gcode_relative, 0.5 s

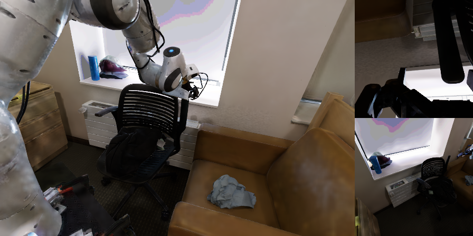R 800 96 156, 63 12 -76, -17 98 1, 84. Camera 20 -416 523, 71 52 -48, 62 -78 8

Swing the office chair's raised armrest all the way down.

G91 G1 X13.1 Y30.9 Z1.6 A-0.2 B-0.9 C2.8 S83.6
